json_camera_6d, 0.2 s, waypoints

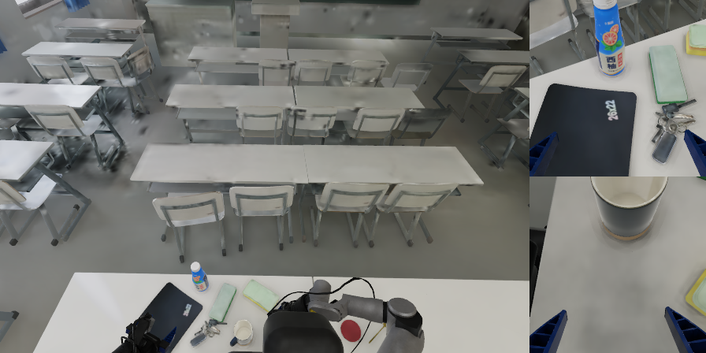R 55 627 1126, -52 66 54, -13 -69 71, 81. L -383 550 1011, 29 -11 95, 92 29 -25, 102. Camera 1361, 2 -69 -72
{"right": {"position": [0.055, 0.627, 1.126], "rotation": [-0.846, -0.301, -0.440, -0.127, -0.688, 0.715], "gripper": 0.081}, "left": {"position": [-0.383, 0.550, 1.011], "rotation": [0.246, -0.951, -0.187, 0.923, 0.289, -0.253], "gripper": 0.102}}

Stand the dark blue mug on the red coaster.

{"right": {"position": [-0.009, 0.621, 1.117], "rotation": [-0.754, -0.437, -0.491, -0.044, -0.711, 0.702], "gripper": 0.094}, "left": {"position": [-0.383, 0.550, 1.011], "rotation": [0.246, -0.951, -0.187, 0.923, 0.289, -0.253], "gripper": 0.102}}
